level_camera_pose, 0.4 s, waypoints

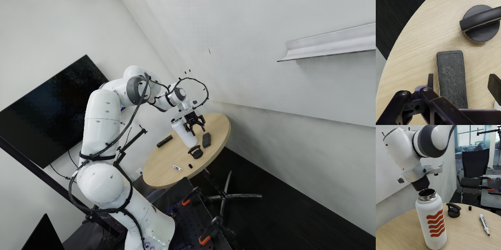R -238 501 1026, -6 95 -30, -97 1 22, 71. Camera 593, -24 36 90, 84 55 0
R440625507494595470403501522071

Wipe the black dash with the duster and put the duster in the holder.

R442629511495594466401500513071
